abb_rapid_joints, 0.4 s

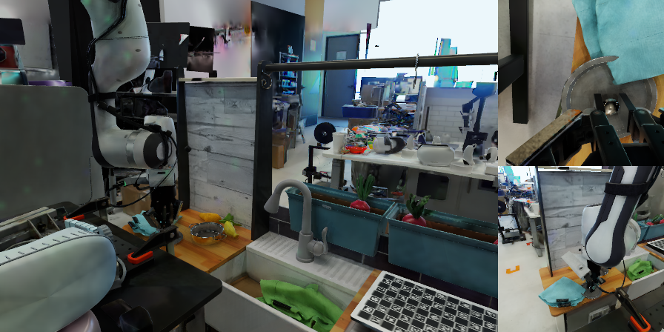R joints 9 53 3 -117 -16 169 107, 507 135 23, -3 0 -100, 99 16 -2, 17. Camera 23 -598 459, 74 62 -26, 64 -77 0
MoveAbsJ [8.9,53.4,3.0,-117.3,-16.0,169.4,107.3], vmax, fine, tool0;
g_MoveTo 17.5;

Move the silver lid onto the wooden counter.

MoveAbsJ [10.0,53.8,2.0,-116.2,-15.9,169.8,107.8], vmax, fine, tool0;
g_MoveTo 0.4;
